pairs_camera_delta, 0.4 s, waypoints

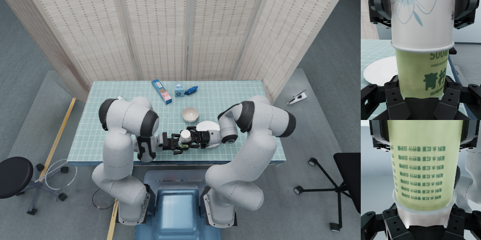R 15 101 1107, -97 -2 -24, 11 86 -50, 60. L 37 149 1196, 97 -1 22, 12 85 -51, 56. Camera 1188, 0 -51 -86

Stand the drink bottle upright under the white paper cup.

R: position x=+0 y=+1 z=+1 rotation rx=+0.1 ry=-0.1 rz=-0.6 grip=+25 | L: position x=+0 y=+0 z=+0 grip=-1
